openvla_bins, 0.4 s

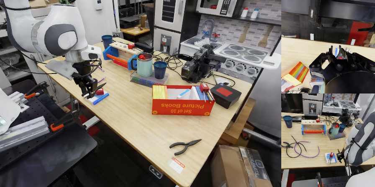R -232 -1 690, 0 79 62, -82 -36 45, 46. Camera 533, -1 -78 -63

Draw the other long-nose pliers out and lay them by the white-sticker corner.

197 162 86 128 136 134 15
